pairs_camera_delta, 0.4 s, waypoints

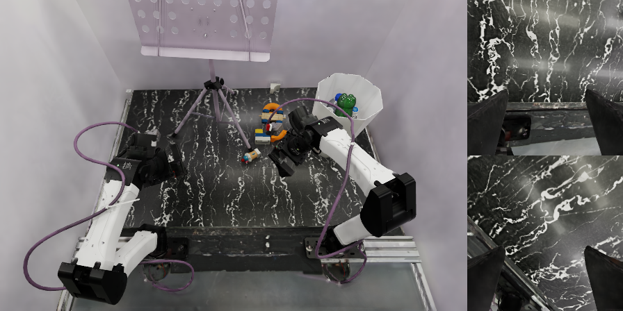R 189 31 905, -36 34 87, 59 -64 49, 92. L -205 63 854, 16 -2 99, 94 -31 -16, 92. Camera 950, -2 -51 -86

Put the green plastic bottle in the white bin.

done
